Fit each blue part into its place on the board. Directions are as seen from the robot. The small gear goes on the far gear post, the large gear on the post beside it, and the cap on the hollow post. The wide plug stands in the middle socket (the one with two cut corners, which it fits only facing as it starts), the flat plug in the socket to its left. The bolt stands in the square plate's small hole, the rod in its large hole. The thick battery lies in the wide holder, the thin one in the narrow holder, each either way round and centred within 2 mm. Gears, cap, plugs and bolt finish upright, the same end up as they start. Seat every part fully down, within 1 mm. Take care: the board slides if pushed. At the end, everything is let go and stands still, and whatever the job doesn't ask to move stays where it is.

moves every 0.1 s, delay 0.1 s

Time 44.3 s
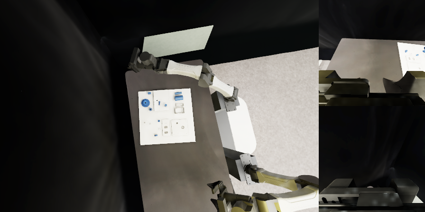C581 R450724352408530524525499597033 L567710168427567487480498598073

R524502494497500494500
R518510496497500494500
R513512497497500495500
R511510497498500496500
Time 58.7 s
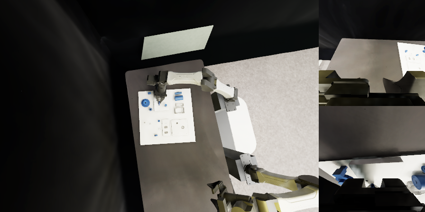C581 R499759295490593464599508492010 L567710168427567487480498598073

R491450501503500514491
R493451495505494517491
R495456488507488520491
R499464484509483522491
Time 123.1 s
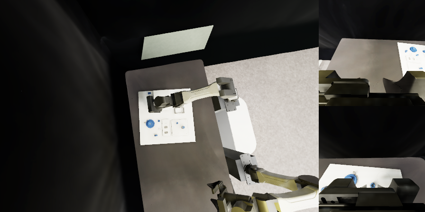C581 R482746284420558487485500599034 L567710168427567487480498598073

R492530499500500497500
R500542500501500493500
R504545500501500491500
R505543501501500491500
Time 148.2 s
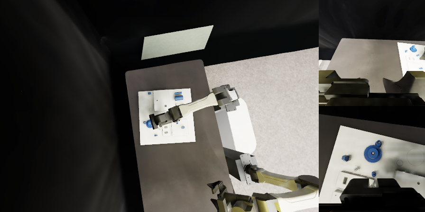C581 R509761266463592489470500595000 L567710168427567487480498598073

R481450491494499516500
R477442485492497521500
R475441479490495526500
R474440476488494530500
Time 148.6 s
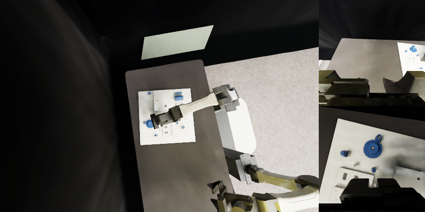C581 R513760268468594490470500595000 L567710168427567487480498598073

R468439469487493534500
R461440468487494533500
R455440471487495531500
R455441476488497528500
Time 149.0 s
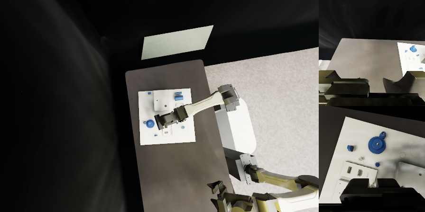C581 R516759265462592487466499594000 L567710168427567487480498598073

R458443480489497526500
R461442476488496529500
R461442476488496529500
R464443471487495530500
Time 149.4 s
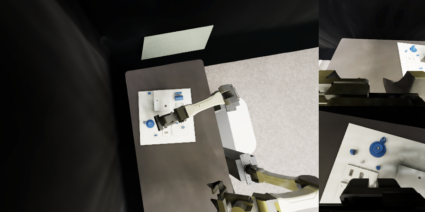C581 R514757264457589485465499594000 L567710168427567487480498598073

R467448467487494530500
R470457464488494528500
R471462462488494526500
R469467468490496522500
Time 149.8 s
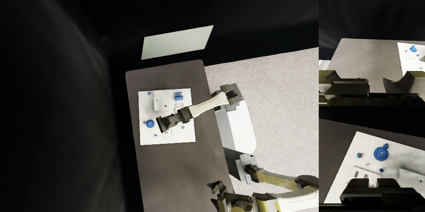C581 R514757259450585480461499592000 L567710168427567487480498598073

R469470475491497519500
R469472482491498517500
R472477485492499514500
R474481486493499513500
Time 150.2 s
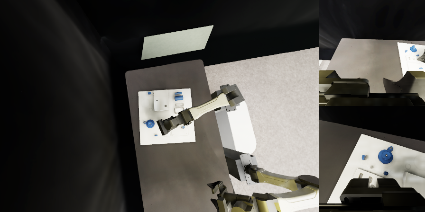C581 R513757256448583478460499592000 L567710168427567487480498598073

R476484487494499512500
R477486487494499511500
R478489488494499510500
R479491488494499509500
R480491488495499509500
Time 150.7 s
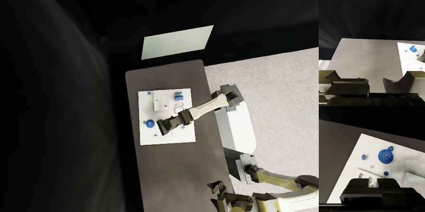C581 R513758256449583478460499592000 L567710168427567487480498598073

R479489488494499510500
R479486488494499510500
R479485488494499510500
R478484488494499511500
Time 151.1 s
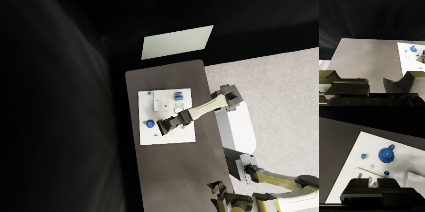C581 R513759256450584479460499592000 L567710168427567487480498598073

R478484488494499511500
R478484488494499511500
R478484488494499511500
R479485489495499510500
R482486490495499508500
R486488492496499507500
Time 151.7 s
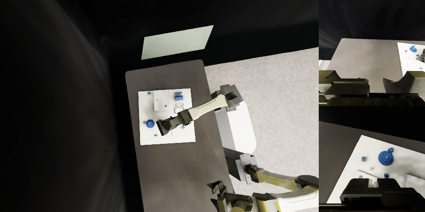C581 R511758255446581477460499592000 L567710168427567487480498598073

R489490493497499505500
R492492495498499504500
R495494497
R497495498
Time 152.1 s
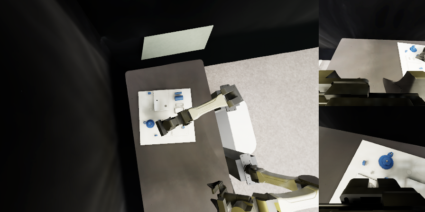C581 R508757254443578475459500591000 L567710168427567487480498598073

R498496499
R499497500
hold
hold
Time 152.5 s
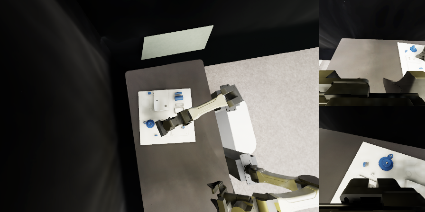C581 R508756253442577474459500591000 L567710168427567487480498598073

hold
R498493503500501499532
R495486505500502498532
R493484508501503497526
R495489511502504495505
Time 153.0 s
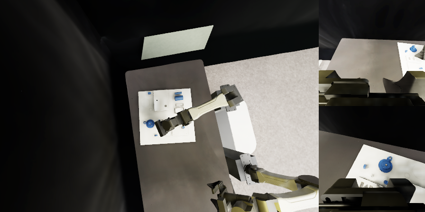C581 R504750252440575473459500591034 L567710168427567487480498598073

R499501519503505491500
R501511525504507488500
R502515529505507487500
R501515529505507487500
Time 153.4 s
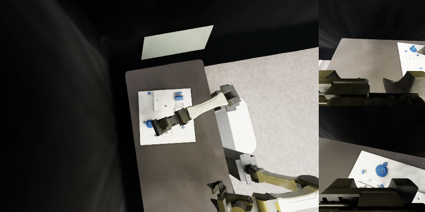C581 R500746255440576475462500593032 L567710168427567487480498598073

R501515527504506488500
R501516525503506490500
R503517522503505491500
R506515516503503492500
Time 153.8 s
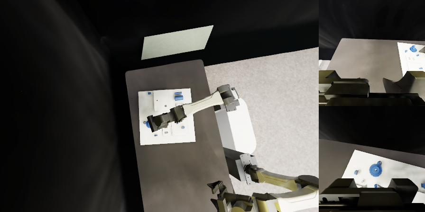C581 R497748260443579479466500594032 L567710168427567487480498598073

R508515511502502492500
R509515508502501493500
R509514508502501494500
R509516508502501493500
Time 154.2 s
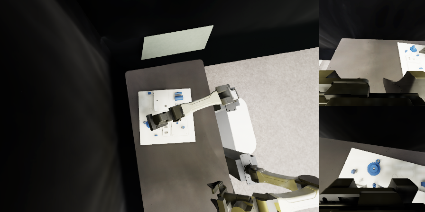C581 R497750262445581481467500594032 L567710168427567487480498598073

R510518509502501493500
R511520509503501492500
R511518509503502493500
R511515509502502493500
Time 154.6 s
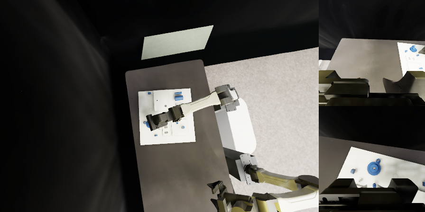C581 R498752262446582481467500594032 L567710168427567487480498598073

R510513509502502494500
R510513509502502494500
R510513509502502494500
R510513509502502494500
R510512509502502494500
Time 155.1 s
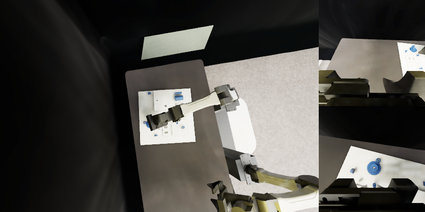C581 R498752262447583481467500594032 L567710168427567487480498598073

R508511507502501495500
R507509505501501496500
R505507503
R503504501
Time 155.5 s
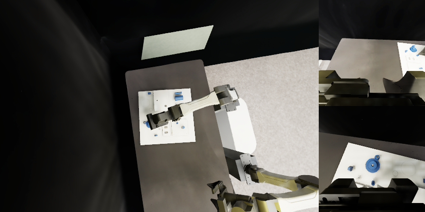C581 R500754264450585483468500595032 L567710168427567487480498598073

hold
hold
R498499499
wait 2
R498499499
hold
R498499499
R499498499
R499498499
R499498499
R499498499
R499498500
R499498500
R493498499499500503500
R488498498499500506500
R484499497498500507500
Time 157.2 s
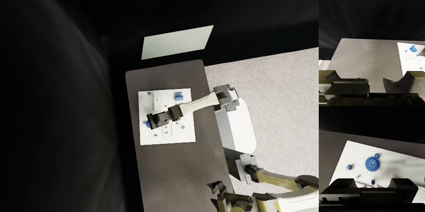C581 R500755264451585483468500595032 L567710168427567487480498598073

R483502497498500507500
R488507499499500504500
R494512501
R499514501501500499500
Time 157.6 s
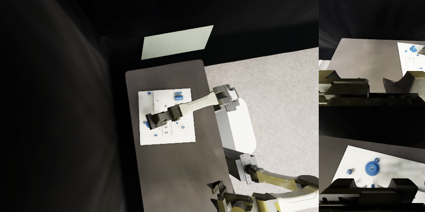C581 R497755263446582482468500595032 L567710168427567487480498598073

R502514502501500498500
R502512502501500498500
R503511502501500497500
R504511502502500497500
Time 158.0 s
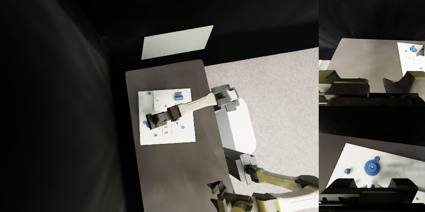C581 R497758263448584482468500595032 L567710168427567487480498598073

R504510502502500497500
R503508502
R503505502
R503504502
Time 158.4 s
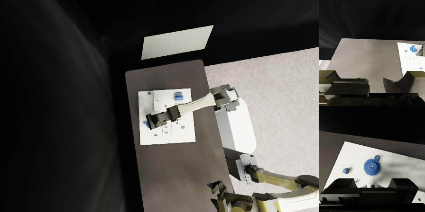C581 R498760263449584483468500595032 L567710168427567487480498598073

R503504502
R503504502
R503504502
R503503502
R503503501
R502502501
hold
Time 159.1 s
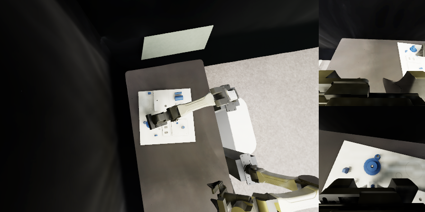C581 R498761264450585483468500595032 L567710168427567487480498598073

hold
hold
hold
hold
R500499500500500500468
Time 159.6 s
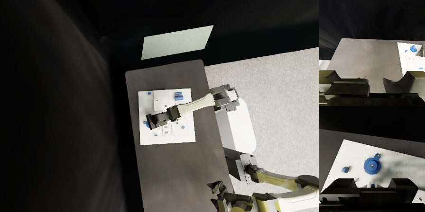C581 R499761264451585483468500595032 L567710168427567487480498598073

R500499500500500500468
R500498500500500500481
R499498500500500500490
R499498500500500501490
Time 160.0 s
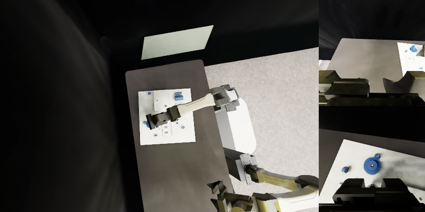C581 R499761264451585483468500595010 L567710168427567487480498598073

R499498500500500501490
R498490499
R496483499499500503490
R493469498498500506490
R489455496497500509490
R489446492496499513490
R489439487494498517490
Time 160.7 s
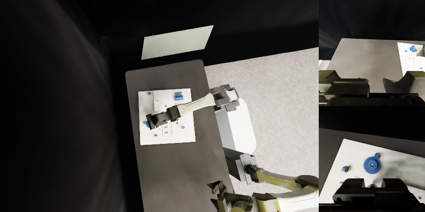C581 R499760264451586483468500595010 L567710168427567487480498598073

R492442483493497518490
R493448482493496519490
R494457479493495519490
R495465476493494518490
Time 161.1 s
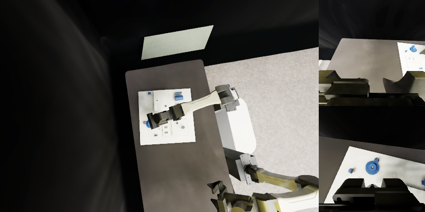C581 R498751263443580480468500595010 L567710168427567487480498598073

R495467474493494518490
R493463474493494519490
R491459473492494520490
R490457473492494521490
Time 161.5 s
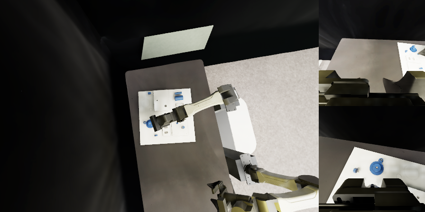C581 R500753258439576476464500593010 L567710168427567487480498598073

R491464471492494519490
R492472469493495517490
R494481474495496512490
R495486481496497509490
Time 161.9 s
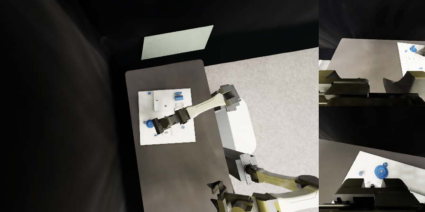C581 R499752252434570471460500592010 L567710168427567487480498598073

R495488488497498507490
R496494493498499504490
R498498494499499503490
R499501494499499502490
